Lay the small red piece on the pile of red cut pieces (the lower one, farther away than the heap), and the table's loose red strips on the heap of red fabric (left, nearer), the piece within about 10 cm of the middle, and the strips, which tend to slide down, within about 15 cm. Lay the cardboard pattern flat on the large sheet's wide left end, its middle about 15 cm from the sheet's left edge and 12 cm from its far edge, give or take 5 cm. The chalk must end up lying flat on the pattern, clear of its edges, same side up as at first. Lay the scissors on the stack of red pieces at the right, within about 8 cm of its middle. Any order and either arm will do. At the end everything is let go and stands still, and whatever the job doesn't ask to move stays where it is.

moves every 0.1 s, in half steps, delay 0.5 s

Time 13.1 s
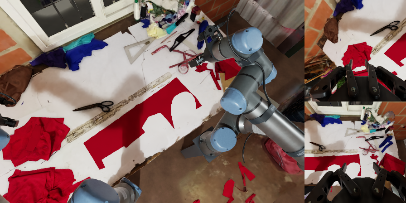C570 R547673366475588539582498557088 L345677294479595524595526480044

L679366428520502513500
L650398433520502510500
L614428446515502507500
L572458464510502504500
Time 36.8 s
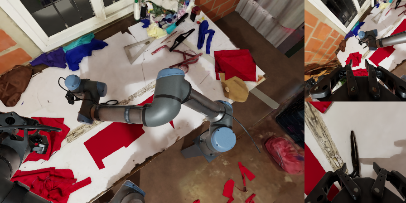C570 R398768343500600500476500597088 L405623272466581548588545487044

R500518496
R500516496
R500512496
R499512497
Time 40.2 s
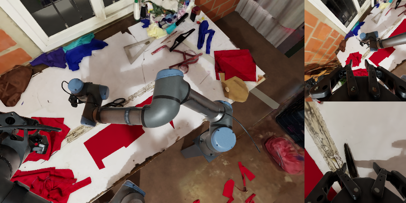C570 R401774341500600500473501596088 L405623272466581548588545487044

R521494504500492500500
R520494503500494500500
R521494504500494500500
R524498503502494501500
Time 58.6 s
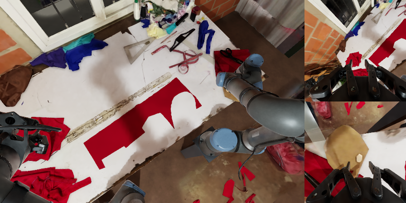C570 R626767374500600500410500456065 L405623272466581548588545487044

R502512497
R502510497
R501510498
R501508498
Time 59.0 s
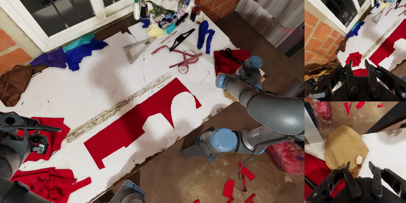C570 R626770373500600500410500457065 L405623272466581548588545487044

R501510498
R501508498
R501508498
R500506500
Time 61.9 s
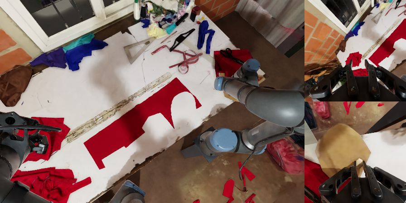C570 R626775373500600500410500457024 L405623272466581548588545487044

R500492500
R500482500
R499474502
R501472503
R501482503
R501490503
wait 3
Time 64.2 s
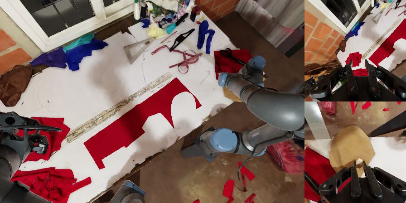C570 R632770375500600500418500442024 L405623272466581548588545487044

R508522503500494500490
R504520500
R500512500
R499506497
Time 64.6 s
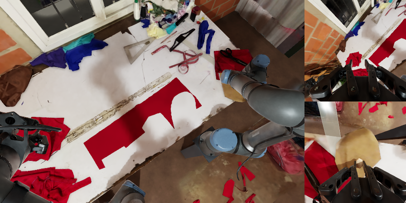C570 R638770376500600500429500430024 L405623272466581548588545487044

R499502497499500502523
R499502497499500502523
R500502500500500500523
R500502500500500500515
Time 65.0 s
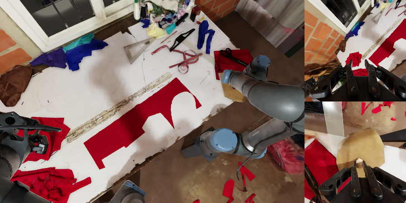C570 R639773377500600500430500428024 L405623272466581548588545487044

hold
hold
hold
hold
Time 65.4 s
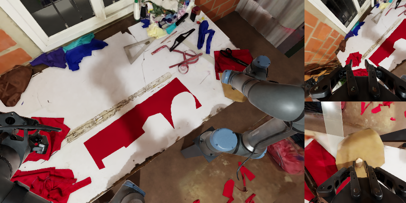C570 R639773377500600500430500428044 L405623272466581548588545487044

hold
hold
hold
hold
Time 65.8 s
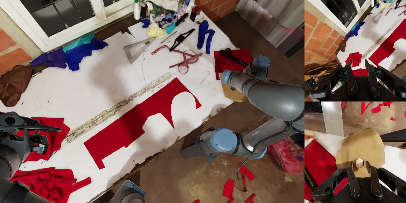C570 R639774376500600500430500428046 L405623272466581548588545487044

R500490500
R500480500
R501470503
R501470503
R501470503
R501470503
R500468504
R501468503
R501468503
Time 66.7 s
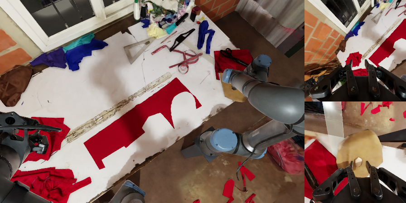C570 R639770376500600500430499428046 L405623272466581548588545487044

R501470503
R500480504
R500490504
R501496503
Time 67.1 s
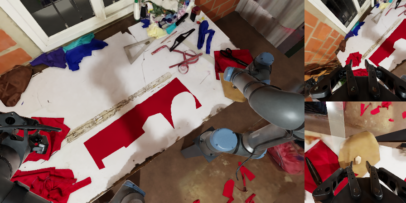C570 R639765376500600500430499428046 L405623272466581548588545487044

R501496503
R501496503
hold
hold
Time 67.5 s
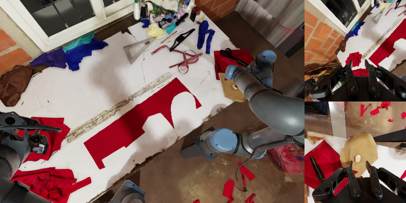C570 R639762376500600500430499428046 L405623272466581548588545487044

hold
R504502493497500501500
R517510473489502507500
R532520445478508520500
R544526414468514532500
R548524393465520544500
R544514379466524552500
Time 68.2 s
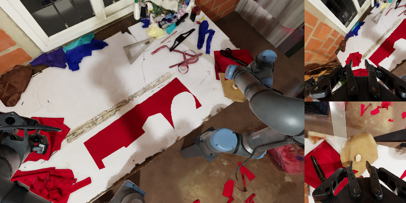C570 R639761376500600500430499428046 L405623272466581548588545487044

R539502376470530559500
R532488381475534562500
R526476394483536565500
R521468409489538559500
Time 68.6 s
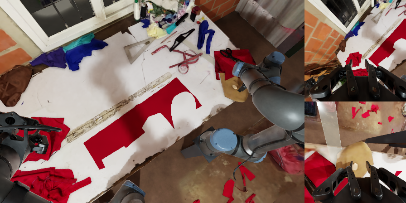C570 R646765363482597483428475435046 L405623272466581548588545487044

R519466427496536552500
R516472448497530538500
R512482470501518524500
R506492487501508510500
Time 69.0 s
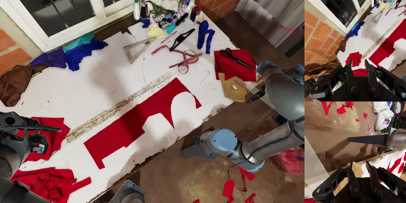C570 R652763341443578476434439457046 L405623272466581548588545487044

R500500496
hold
hold
hold
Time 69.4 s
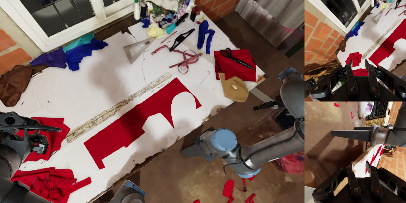C570 R655757331420559488446422470046 L405623272466581548588545487044

hold
R494502501500504504500
R484510507500512514500
R473518514500528531500
R465526523500542542500
R468530532499556551500
R477536540500564554500
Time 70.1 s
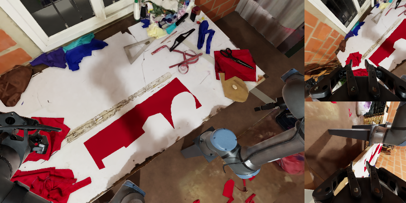C570 R655757330420559490446421470046 L405623272466581548588545487044

R497540543498570556500
R514544542496572552500
R530550535495570546500
R537552528493562538500
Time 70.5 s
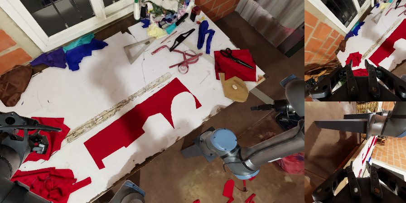C570 R650761334408538510460410481046 L405623272466581548588545487044

R535546519494548529500
R522532509496530518500
R511514502497514508500
R501504498
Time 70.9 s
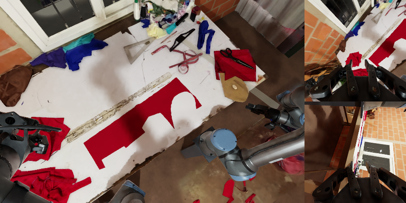C570 R651769342415509551487401495046 L405623272466581548588545487044

hold
hold
hold
hold
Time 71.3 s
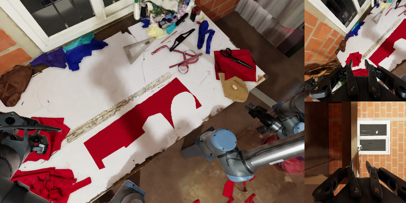C570 R656775344428500569500400500046 L405623272466581548588545487044

R493500507
R486500515501500498500
R486500515
R487500513502500497500
R487500513
R484500514
R484498514501498498500
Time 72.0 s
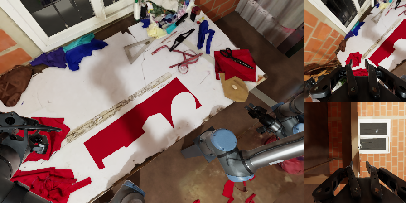C570 R655775345428500570500400500046 L405623272466581548588545487044

R485498512
R487500513502498497500
R491500511
R491500511
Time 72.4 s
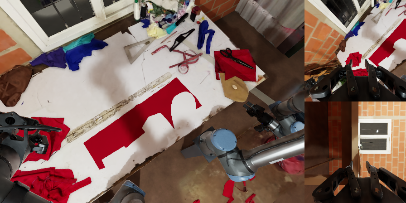C570 R653775348428501570498400499046 L405623272466581548588545487044

R490500508
R490500508501500498500
R491500506
R493500507
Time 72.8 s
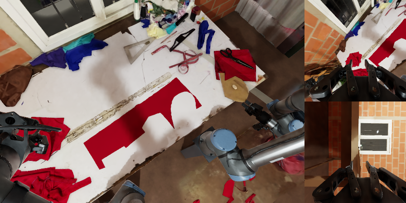C570 R650775350428501569497400498046 L405623272466581548588545487044

R494500506
R494500506
R495500504
R495500504501500498500
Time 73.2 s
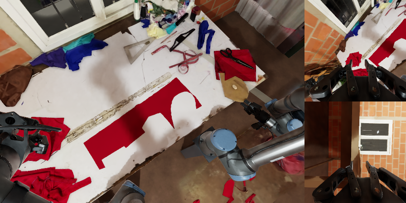C570 R649775351428501569496400498046 L405623272466581548588545487044

R495500504
R494500506
R494500506
R495498504
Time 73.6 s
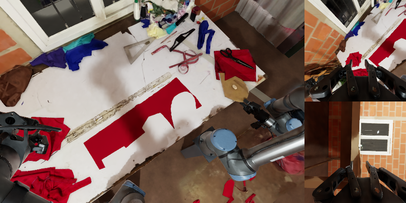C570 R648775352428501569496400498046 L405623272466581548588545487044

R495498504
R495500504
R494500506
R495500504501500498500
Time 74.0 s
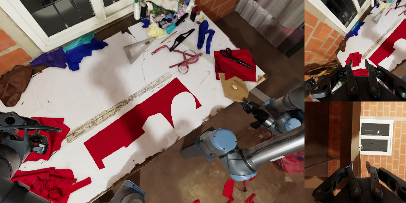C570 R647775353428501569495400497046 L405623272466581548588545487044

R495500504
R498500503
hold
hold
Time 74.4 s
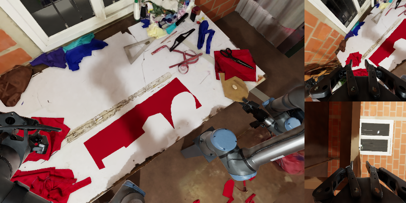C570 R647775353428501569495400497046 L405623272466581548588545487044

hold
R499498502500500500490
R499496502500500500490
R500496500500500500460
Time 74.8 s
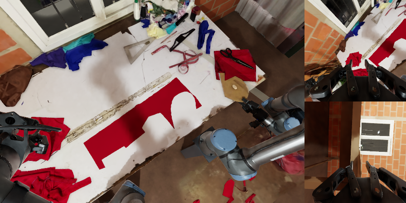C570 R646775354428502570495400497046 L405623272466581548588545487044

R498498499500500500464
R498500499500500500465
R498500499500500500481
hold
hold
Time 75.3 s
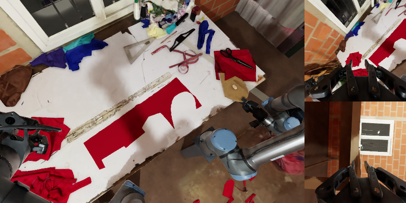C570 R646774354428502570494400497035 L405623272466581548588545487044

hold
hold
hold
hold
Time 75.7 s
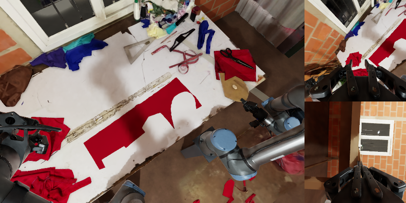C570 R646774354428502570494400497003 L405623272466581548588545487044

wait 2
R503500488
R505500477
R507500466
R508498468
R508498468
R507498469
R507500469
R508500468
R508500468
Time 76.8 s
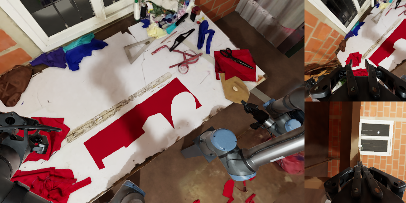C570 R647774349428502570495400497003 L405623272466581548588545487044

R507500466
R506500468
R508500468
R508500468
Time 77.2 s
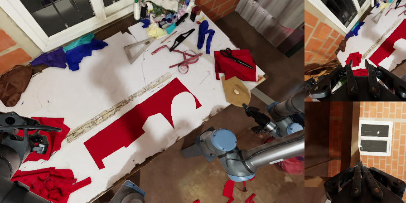C570 R648774343428502570495400497003 L405623272466581548588545487044

R508500468
R506498468
R506496471
R505496480
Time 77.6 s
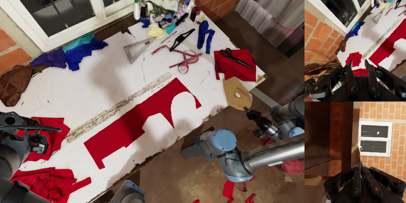C570 R649774338428502570495400497003 L405623272466581548588545487044

R505490484
R503482483
R503472483499500502498
R504470486
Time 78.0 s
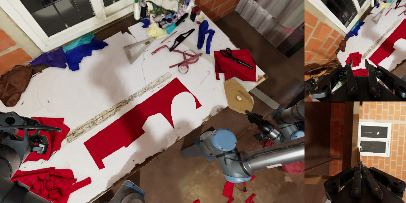C570 R650774332428502570495400497003 L405623272466581548588545487044

R504468490498500503498
R505468492
R503466492498500503498
R503468492
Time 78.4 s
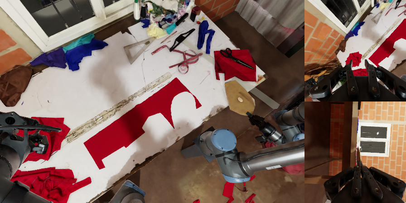C570 R650771329428502570495400497003 L405623272466581548588545487044

R503480495
R504492498
hold
hold
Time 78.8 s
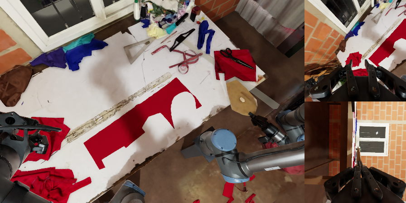C570 R651765327428501569497400498003 L405623272466581548588545487044

hold
R500498504500498500498
R493494522500492500498
R485488547500482500498
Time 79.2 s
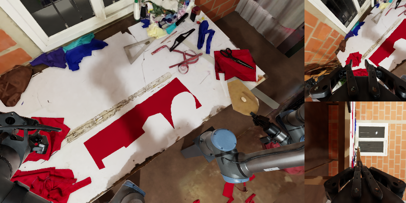C570 R651763327428501569497400498003 L405623272466581548588545487044

R474482576500472500498
R462476599500464500498
R444472616500456500498
R424466630500450500498
R402462635500446500498
R380456637500444500498
R359454632500442500498
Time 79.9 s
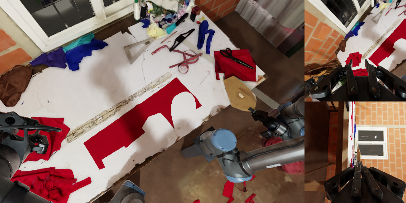C570 R647760338418501558498400498003 L405623272466581548588545487044

R341450620500442500498
R327450604500442500498
R318450585502446501498
R321452565502448501498
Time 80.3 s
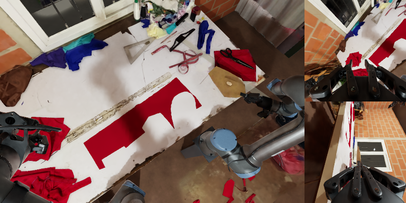C570 R630753362404501528499400498003 L405623272466581548588545487044

R328454546503452499498
R346460529501458498498
R369466513500466500498
R400474506500474500498
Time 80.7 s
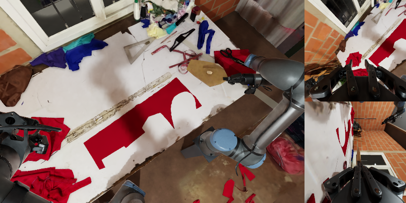C570 R600745382400500491500400498003 L405623272466581548588545487044

R437484503500484500498
R473494502500494500498
R493496500
hold
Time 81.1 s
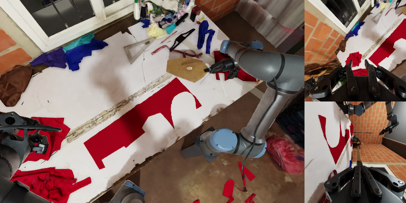C570 R571737388406501465500400497003 L405623272466581548588545487044

hold
hold
R490502501500498500498
R465504499500492500498
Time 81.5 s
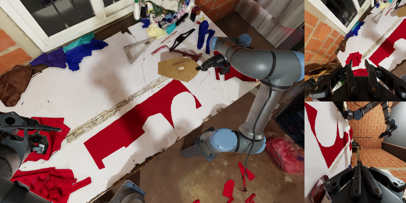C570 R564735388409500458501400497003 L405623272466581548588545487044

R428508498500482500498
R388514494500472500498
R356520486500464500498
R326524469500456500498
R304528449500450500498
R288532425500446500498
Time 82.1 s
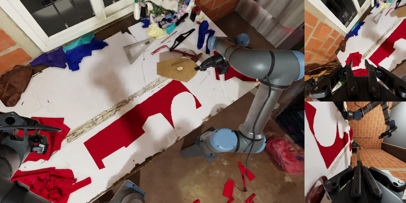C570 R558735388411500454501400497003 L405623272466581548588545487044

R281534397500444500498
R282536369500442500498
R290536346500442500498
R305538325500442500498
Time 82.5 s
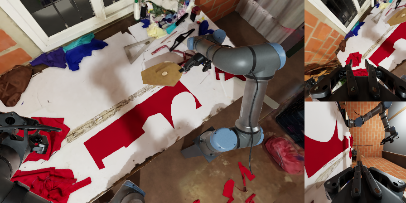C570 R524740381429501430502400497003 L405623272466581548588545487044

R325536311498444499498
R351536304498448499498
R377532311500452500498
R405530323500458500498
